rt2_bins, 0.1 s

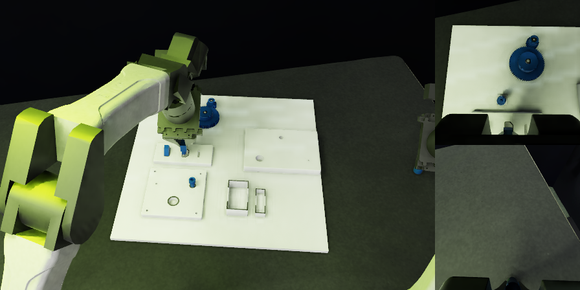R 341 -477 30, 66 -23 -72, -32 -95 0, 13. L 465 -29 50, 49 -13 -86, -25 -97 0, 9. Camera -131 12 717, 65 -12 -75, -19 -98 0

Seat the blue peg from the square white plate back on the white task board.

0 128 128 128 128 128 128 255 128 128 128 128 125 128 255
